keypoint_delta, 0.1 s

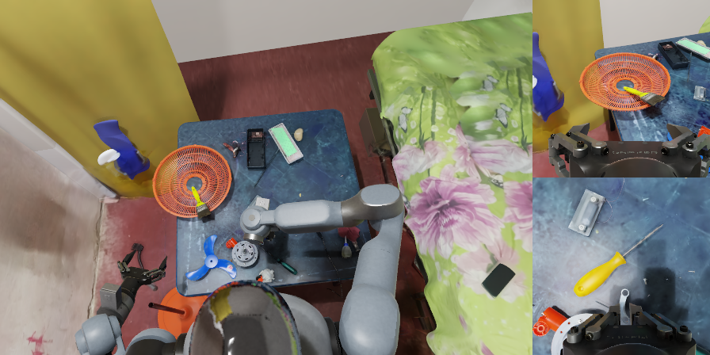R -36 1220 285, 3 100 6, 98 -2 -19, 12. L -390 1059 201, 13 60 79, 98 3 -18, 103. Camera 1287, -2 92 40, 100 2 0

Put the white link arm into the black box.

R499498509511500501487501505
